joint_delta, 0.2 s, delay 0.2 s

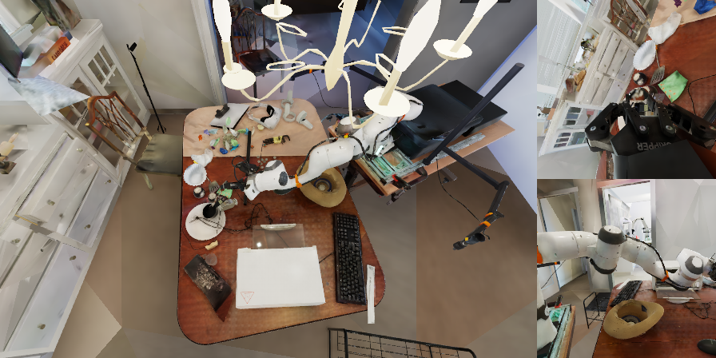R joints 28 90 -62 -53 12 166 -55, 932 -66 187, 71 -51 -48, -63 -19 -75, 44. Camera 991 578 1195, -24 -49 -84, -90 43 0

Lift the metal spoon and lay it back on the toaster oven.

R492507498515499496505460
